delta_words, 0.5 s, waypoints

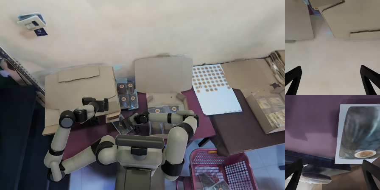R -101 1211 511, -33 85 42, -79 -1 -62, 89. L -237 848 479, 8 61 79, -100 4 7, 89. Camera 1263, 1 86 52, 100 -1 0

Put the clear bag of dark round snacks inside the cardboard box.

R left 44 down 3 near 26 tipaway 0 open 1 L open 1
